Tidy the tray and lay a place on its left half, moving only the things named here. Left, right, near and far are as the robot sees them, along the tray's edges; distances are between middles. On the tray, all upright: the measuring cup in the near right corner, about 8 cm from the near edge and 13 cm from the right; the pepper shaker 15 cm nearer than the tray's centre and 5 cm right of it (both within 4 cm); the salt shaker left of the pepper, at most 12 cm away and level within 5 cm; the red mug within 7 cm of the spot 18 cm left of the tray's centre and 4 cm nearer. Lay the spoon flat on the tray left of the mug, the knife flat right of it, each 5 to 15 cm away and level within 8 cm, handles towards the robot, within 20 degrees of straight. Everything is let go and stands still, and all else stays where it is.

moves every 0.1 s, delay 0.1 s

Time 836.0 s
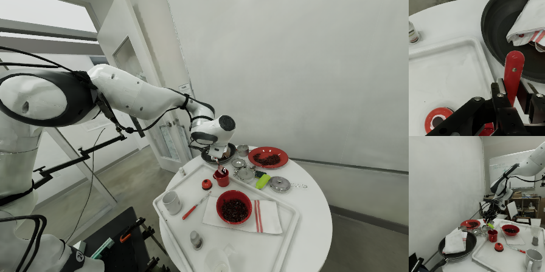C523 R489600408472573562591499542015e418488321

R496495496
R498498499
hold
R501502501
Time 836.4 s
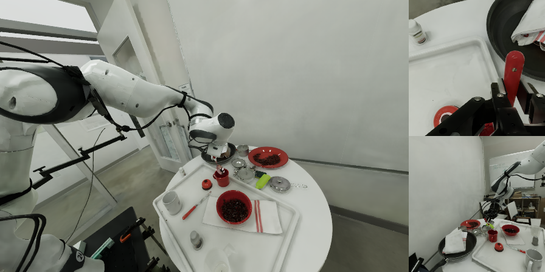C523 R488598406471573561591501542015e417486320

R502503501
R502502501
R502502501
R502502501
R502502502
R502502501
R502502501
R492496500497493498490
R482489498493486496490
R471485498491479494490
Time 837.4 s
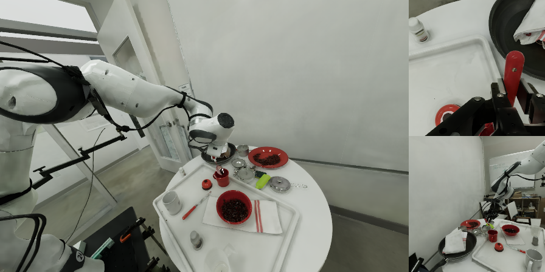C523 R486598406470575559589501545015e416485320

R465481498490477493490
R461484498490476492490
R460488496491476492490
R458496493491476491490
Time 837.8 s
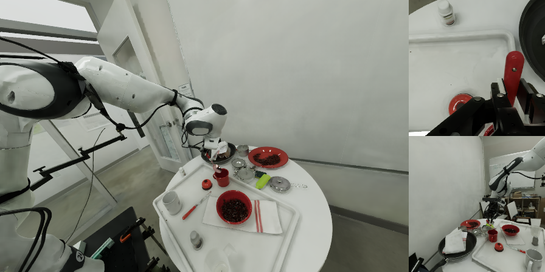C523 R477596406463583543576501564015e412483322

R458502490492476491490
R458507489493475490490
R459509489494474489490
R462512489495474488490
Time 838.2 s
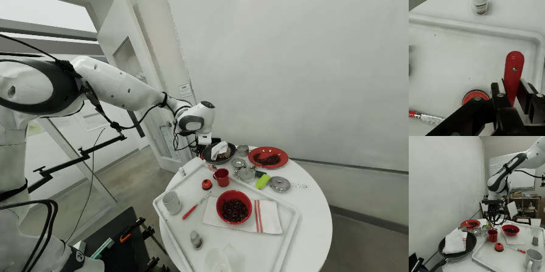C523 R465598405462589525559503580015e407480325

R464514490496474487490
R466517491498474486490
R467518491498473486490
R468520491499473485490
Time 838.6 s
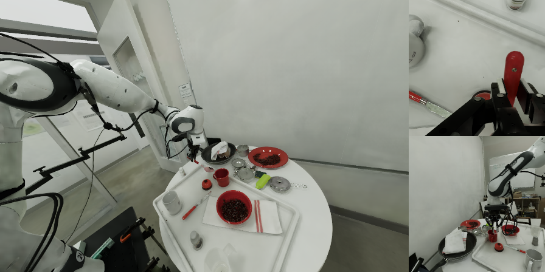C523 R455603403468594509538504593015e401478327

R469520492500473485490
R470521492501473486490
R470521492502473486490
R471521492503473486490
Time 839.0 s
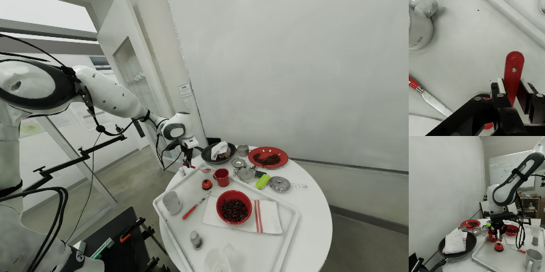C523 R446612401479598499514503599015e396477329

R471521492504473486490
R471521492504472486490
R472522492505472487490
R473522493505472487490
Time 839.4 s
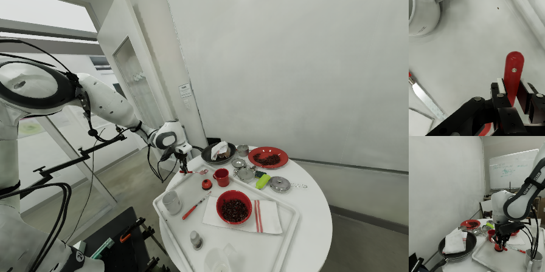C523 R438621399494600497489503599015e392476331

R474523493506472487490
R475524493507472487490
R477526493507472488490
R479529494508473488490
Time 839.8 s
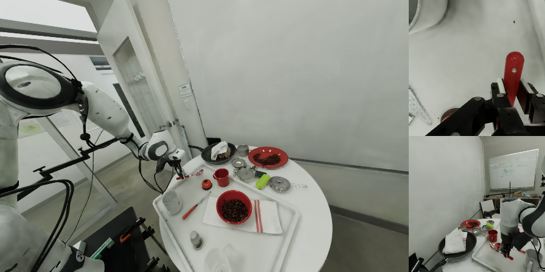C523 R431628397507600501464502593015e388477334

R483529495507475489490
R488523497506480491490
R492520499506482493490
R496516502506484494490
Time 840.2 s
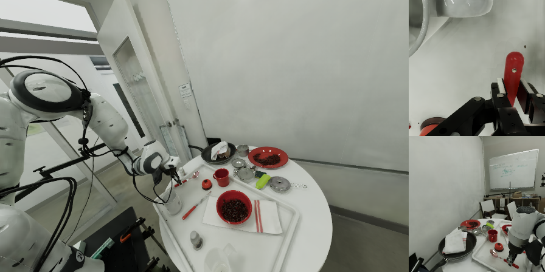C523 R425637395515598509445501584015e385480339

R498514502505485494490
R499512501504487495490
R499509502504489496490
R499508503503492497490
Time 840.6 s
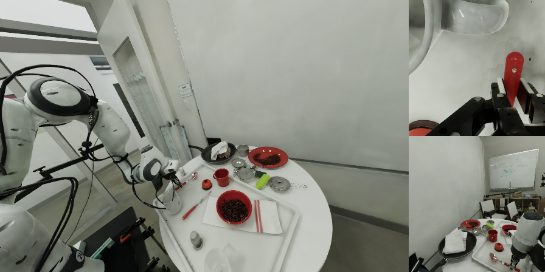C523 R424642394518597514436501577015e384484344

R501507503503494498490
R501507503502495498490
R502507504502496498490
R502505505502496499490
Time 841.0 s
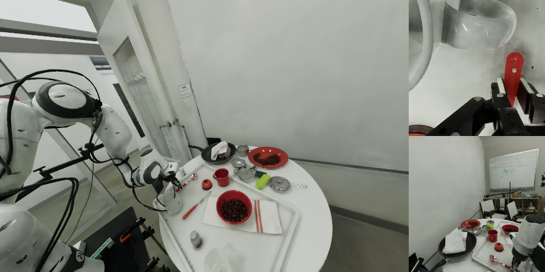C523 R423644394519597515434501575015e384487346

R502503506502496499490
R503501507502496499490
R503499508502496499490
R503499508502496499490
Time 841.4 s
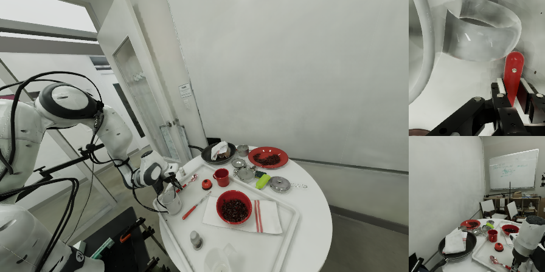C523 R423646393519597515434501575015e384488347

R503499507502497499490
R502500506502497499490
R501501503
hold
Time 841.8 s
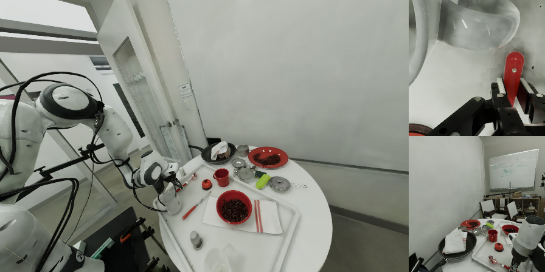C523 R423645395519597517432501573015e384488347

hold
hold
hold
hold
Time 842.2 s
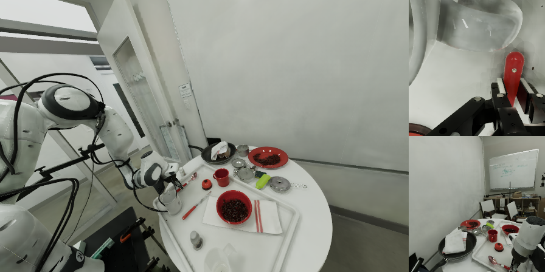C523 R424646395519596518431501573015e384489347

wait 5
R499499500500500500514
R499499500500500500514
R499499500500500500514
R499499500500500500506
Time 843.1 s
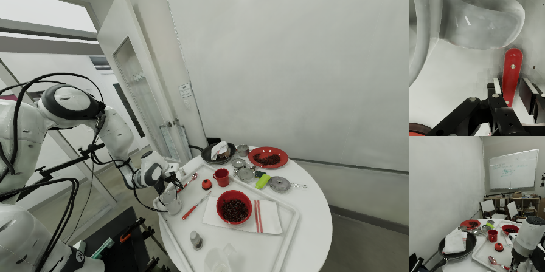C523 R424646395520596518431500573026e384489347

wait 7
R500493500
R500488500
R504479499499501501500
R508473496
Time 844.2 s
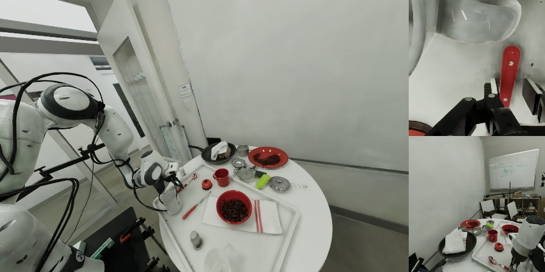C523 R424644396520596519431500573029e385487346

R518469491497501503500
R526467487496501504500
R533468485495500504500
R538469485495500504500
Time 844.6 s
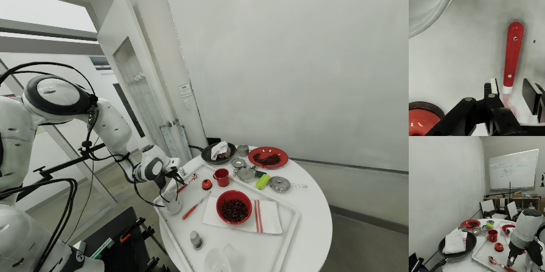C523 R429637396518597518432499573029e387482340

R540473487494500504500
R541477489494500504500
R542481491495500504513
R542484491495500504513
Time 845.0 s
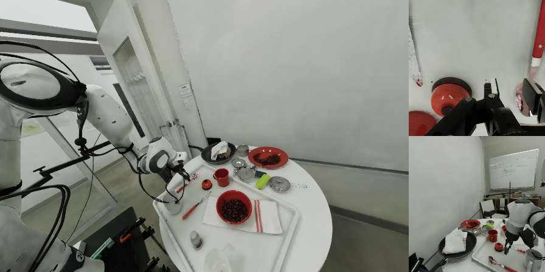C523 R442629393516598515432499574031e395477330

R542487491495500504509
R543488492495500505500
R542489493495501505500
R542490494495501505500
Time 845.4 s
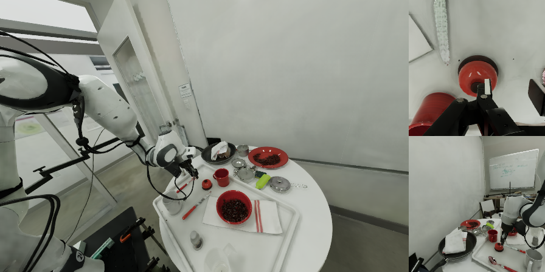C523 R456624390513598512432500573042e401476323

R542492494495501506500
R542495495495501506500
R543498497496501506500
R544501498496501506500
